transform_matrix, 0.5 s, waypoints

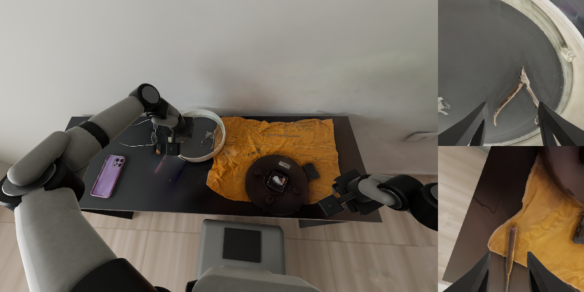R 291 -265 55, -1 0 -100, 87 49 -1, 34. L 496 255 27, 13 -1 -99, 0 100 -1, 47. Base. Camera 158 42 631, 44 11 -89, 10 -99 -7
right matrix: -0.488 0.873 -0.012 0.291 0.873 0.488 0.000 -0.265 0.006 -0.010 -1.000 0.055; gripper: 0.034
left matrix: -0.991 0.004 0.130 0.496 0.003 1.000 -0.011 0.255 -0.131 -0.011 -0.991 0.027; gripper: 0.047
base: 0.000 0.000 0.000

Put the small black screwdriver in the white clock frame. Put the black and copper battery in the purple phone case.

right matrix: -0.487 0.873 -0.014 0.291 0.873 0.487 0.005 -0.264 0.011 -0.010 -1.000 0.055
left matrix: -0.991 0.004 0.130 0.481 0.003 1.000 -0.011 0.276 -0.131 -0.011 -0.991 0.095; gripper: 0.032
base: 0.000 0.000 -0.001
